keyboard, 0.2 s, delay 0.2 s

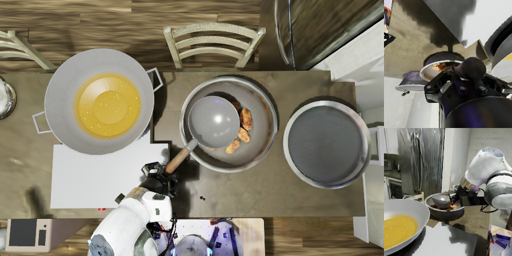R -79 787 -58, 33 83 44, -72 -8 69, 31. Camera 1011, -1 99 10, 100 1 0

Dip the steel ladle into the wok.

> a3 r4 w3 l1 x31
